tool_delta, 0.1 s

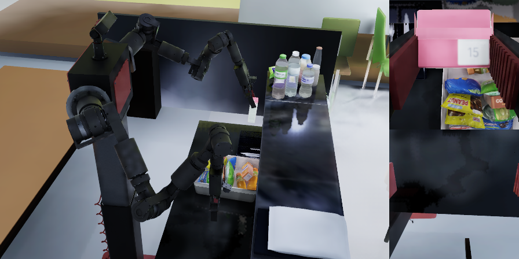R 76 1133 1120, 1 100 1, -14 1 -99, 86. L 287 1055 1777, 38 92 -7, -18 0 -98, 44. Camera 1513, 0 56 83, 100 0 0

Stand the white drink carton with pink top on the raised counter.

R500500500500500500500 L519494435499500502494
